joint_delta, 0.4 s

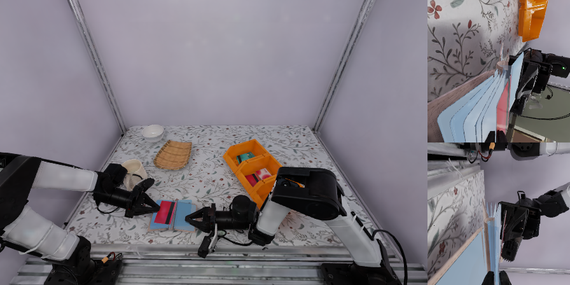R joints 68 134 50 82 -21 -91, 142 103 75, 3 100 -4, -1 4 100, 3. L joints -7 85 28 -26 68 -12, 175 220 86, -8 -92 -37, 5 -38 92, 1. Camera -169 8 666, 77 2 -64, 2 -100 -1

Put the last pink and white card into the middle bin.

R500502502473504499497 L513481503500510510499
